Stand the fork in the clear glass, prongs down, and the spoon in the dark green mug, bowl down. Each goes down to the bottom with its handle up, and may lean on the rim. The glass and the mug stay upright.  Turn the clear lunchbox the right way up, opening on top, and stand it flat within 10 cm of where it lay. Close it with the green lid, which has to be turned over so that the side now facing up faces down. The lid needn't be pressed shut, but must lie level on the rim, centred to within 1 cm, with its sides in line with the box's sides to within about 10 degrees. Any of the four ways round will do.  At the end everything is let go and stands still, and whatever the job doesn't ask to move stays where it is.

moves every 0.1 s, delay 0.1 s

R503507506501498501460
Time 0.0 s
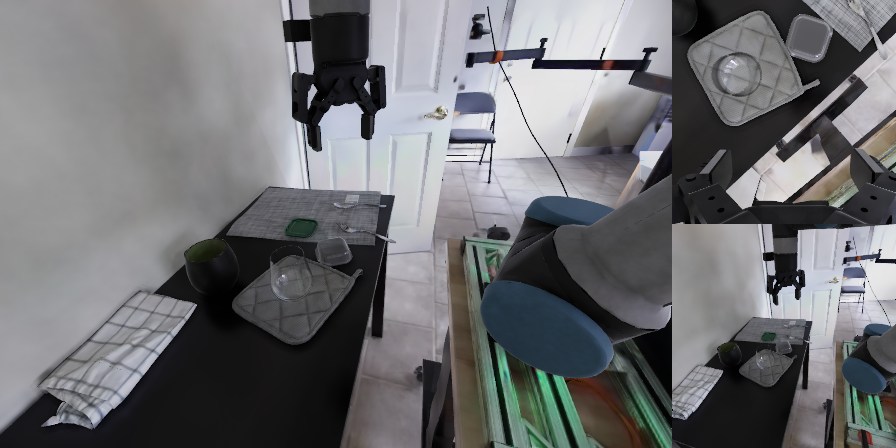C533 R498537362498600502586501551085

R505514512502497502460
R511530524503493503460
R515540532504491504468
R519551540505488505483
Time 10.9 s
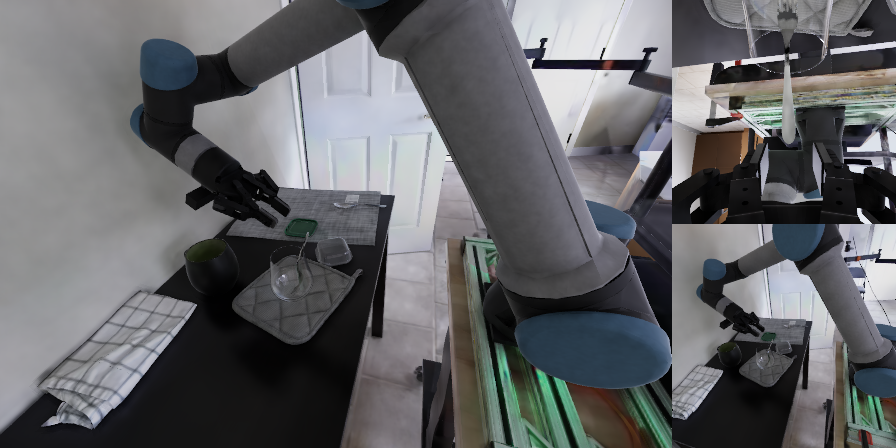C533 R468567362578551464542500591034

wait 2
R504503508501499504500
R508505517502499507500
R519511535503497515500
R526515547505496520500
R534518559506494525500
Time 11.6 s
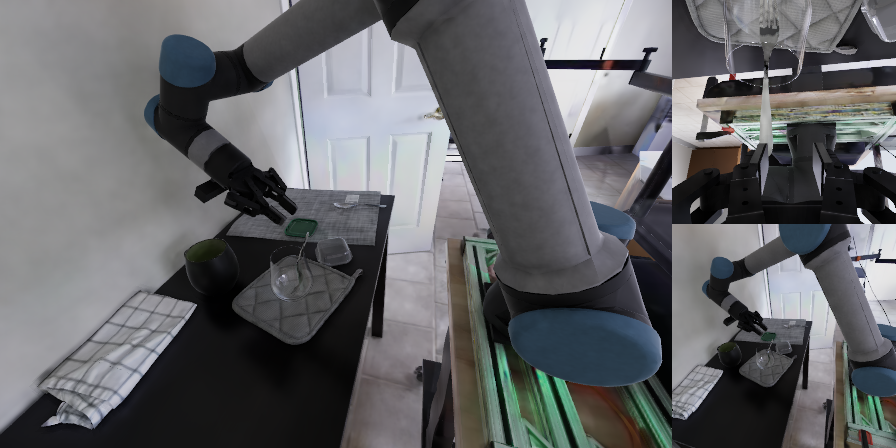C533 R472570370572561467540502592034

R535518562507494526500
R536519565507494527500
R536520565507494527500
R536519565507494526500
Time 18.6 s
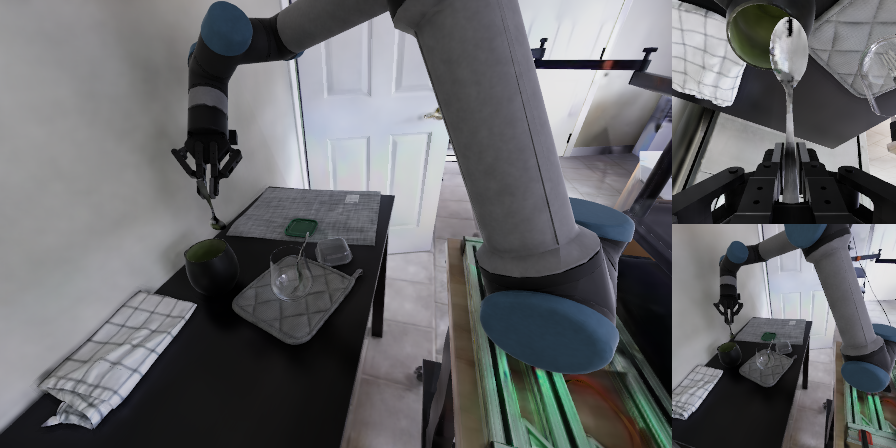C533 R431559372504570429598510515009

R481495482491511491491
R486497488494508494491
R494499494497503497491
R498500498
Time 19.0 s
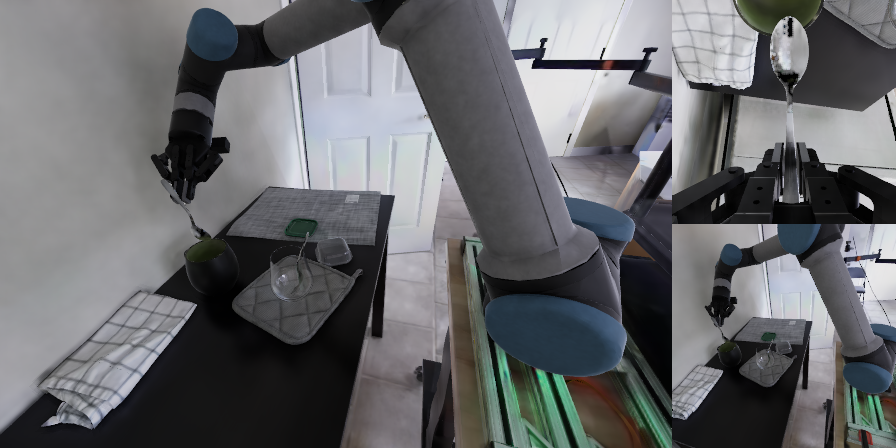C533 R424557365501562421600500501009

hold
hold
hold
R497509502
R496516503
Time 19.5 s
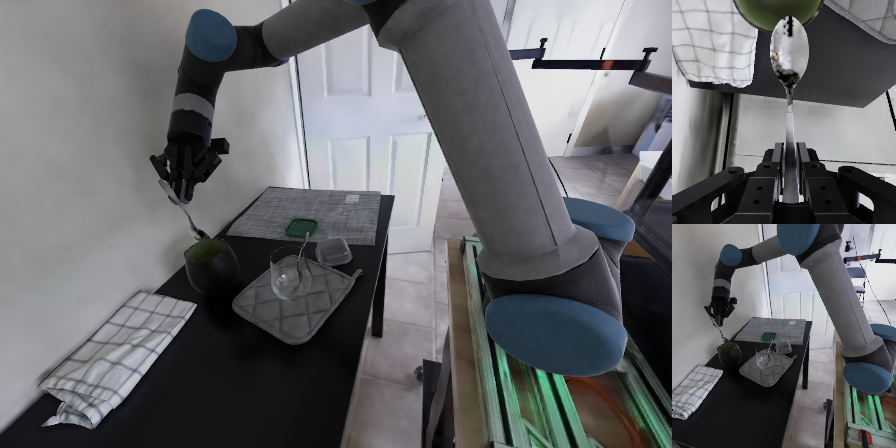C533 R424557365501561421600500501009

R495533503
R497543502
R498550501
R500547500
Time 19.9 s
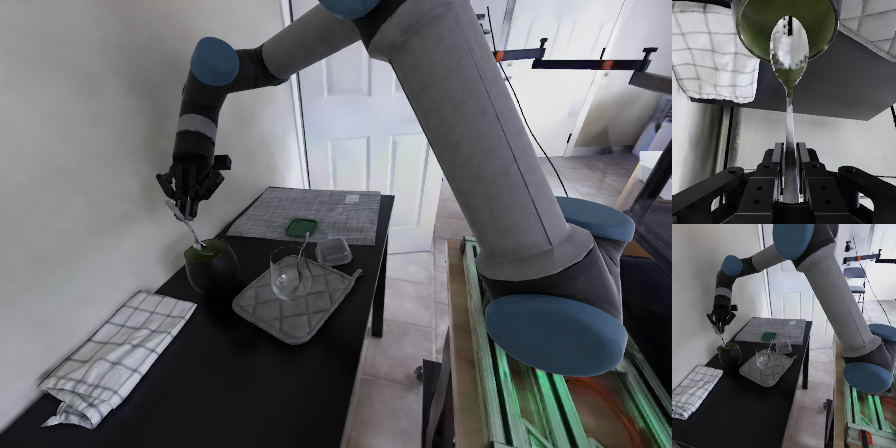C533 R422569366501561421600500501009

R501540499
R502533499
R501523499
R501519499
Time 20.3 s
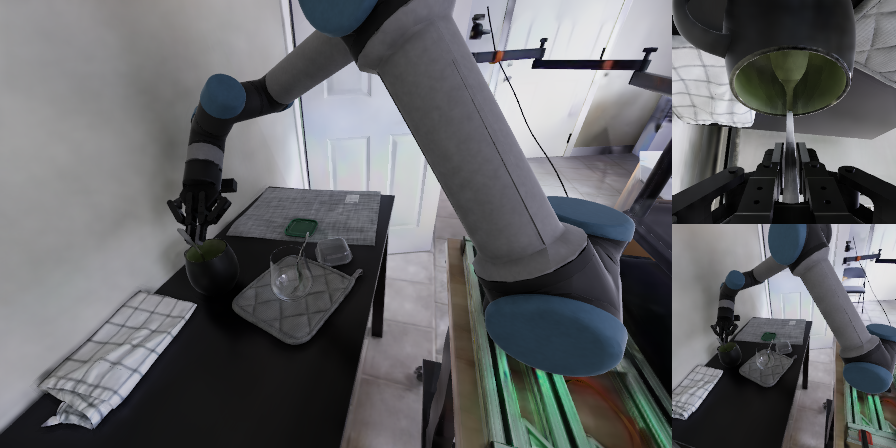C533 R422582366501561421600500501009

R501511499
R502506499
R502501499
R502501499
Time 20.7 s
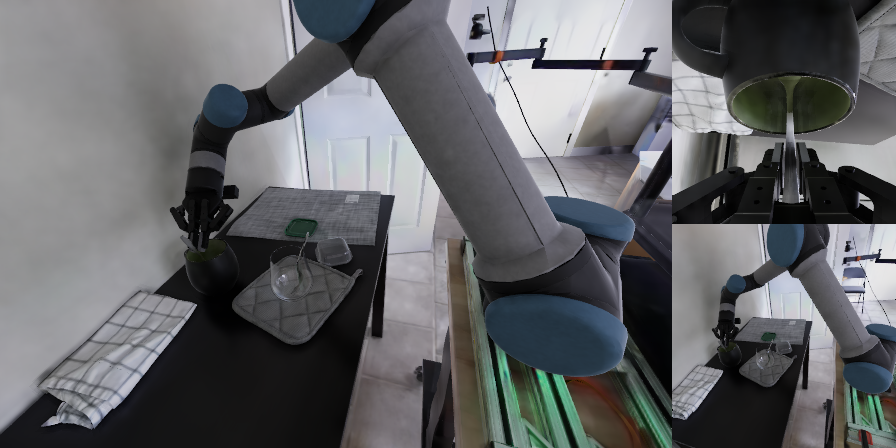C533 R422585366501561421600500501009

hold
R501500500500500500514
R500500500500500500508
R500500501500500500525
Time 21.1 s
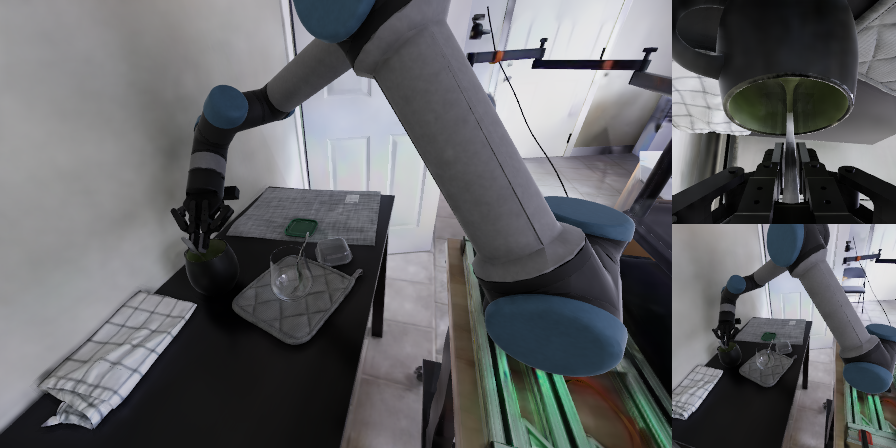C533 R422586366501561421600499501014

R500499501501500501515
R500494503501500501515
R500488505500500500506
R499478510
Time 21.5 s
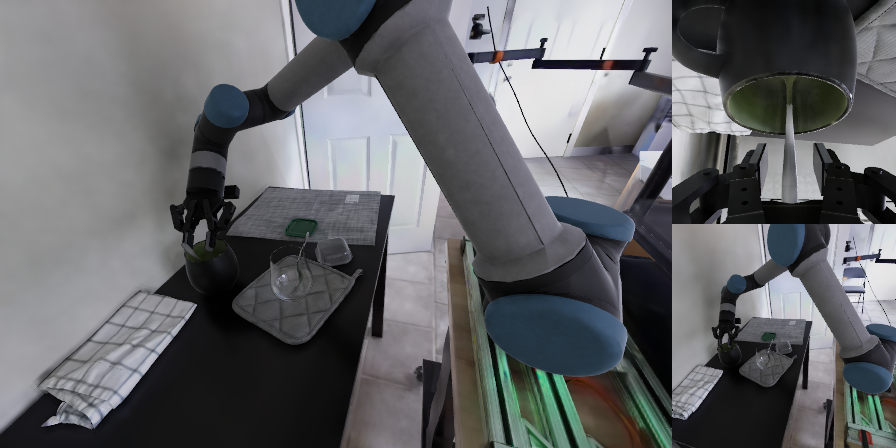C533 R422585366501562421600500501034

R499470515
R499469516
R499472514
R499480510
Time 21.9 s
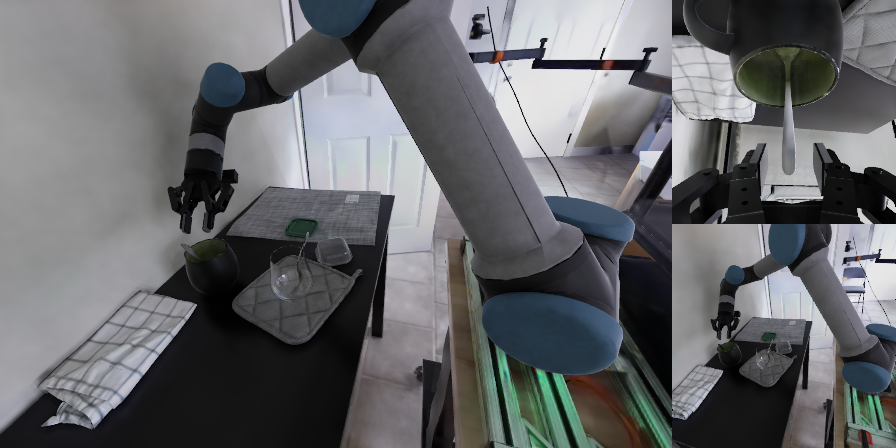C533 R422576371501561421600499501034

R499485507
R500491504
R499494503
R499497502
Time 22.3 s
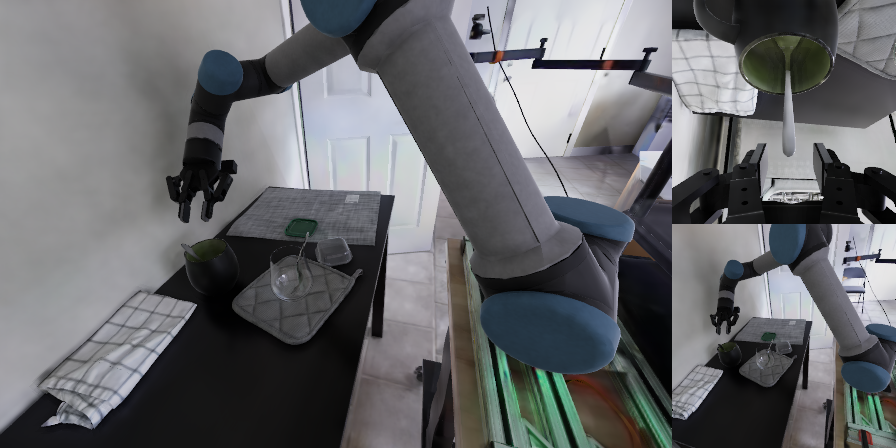C533 R422572373501561421600499501034

R499497501
R500498501
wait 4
R509502503500505501540
R518505506499509501540
